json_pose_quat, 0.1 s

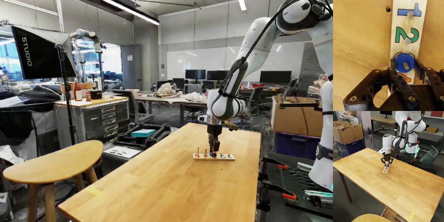R 463 -41 30, 1 0 -100, -50 87 0, 37. Camera 244 809 445, 50 -84 -21, -86 -51 0
{"arm": {"position": [0.463, -0.041, 0.030], "rotation": [0.003, -0.256, 0.967, 0.000], "gripper": 0.037}}

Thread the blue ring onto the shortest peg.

{"arm": {"position": [0.452, -0.042, 0.068], "rotation": [-0.001, -0.256, 0.967, 0.000], "gripper": 0.000}}
